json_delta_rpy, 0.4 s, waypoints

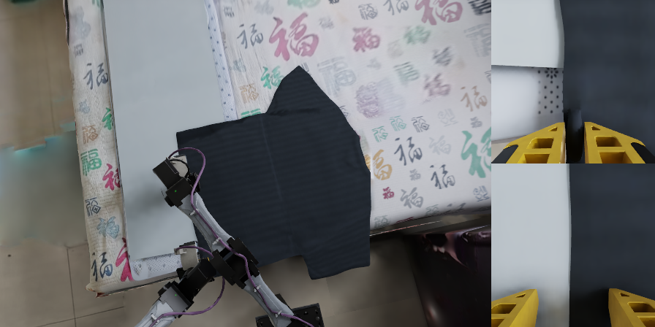R 520 -24 26, 32 4 -95, 4 -100 -3, 45. L 244 -38 37, 37 -22 -90, 3 -97 25, 9. Camera 285 -187 1200, 21 -5 -98, -20 -98 1

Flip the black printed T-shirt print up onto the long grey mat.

{"right": {"position": {"x": 1.3, "y": -3.4, "z": -7.0}, "rotation": {"roll": -0.8, "pitch": 0.2, "yaw": 0.3}, "grip": 0.00}, "left": {"position": {"x": 0.4, "y": 0.1, "z": 0.1}, "rotation": {"roll": 0.0, "pitch": -0.1, "yaw": 0.0}, "grip": 0.00}}
